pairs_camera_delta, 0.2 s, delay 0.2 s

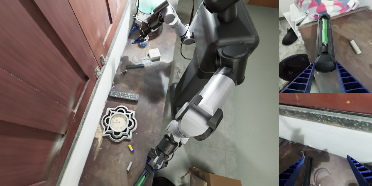R -54 -400 984, -83 33 45, -13 -90 41, 103. L 60 443 810, -52 83 20, -79 -56 24, 48. Camera 964, 0 -39 -92

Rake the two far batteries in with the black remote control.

L: position x=+3 y=-21 z=-26 rotation rx=+6.4 ry=+12.2 rz=+6.8 grip=-11
